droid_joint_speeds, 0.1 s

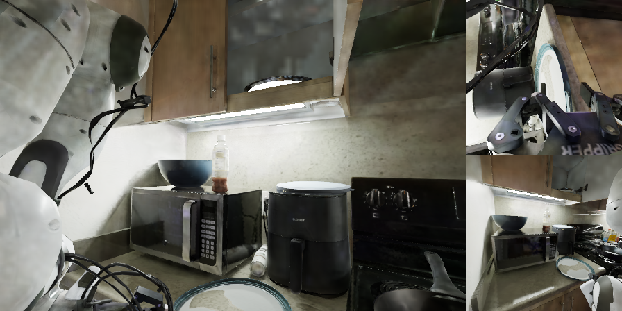R joints 15 23 29 -159 -90 95 89, 346 24 36, 64 -72 -27, -19 19 -96, 58. Camera -30 -286 359, 90 43 7, 43 -90 1

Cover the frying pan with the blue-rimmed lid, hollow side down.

[-0.05, 0.05, -0.22, 0.03, -0.26, 0.06, 0.01, 0.34]
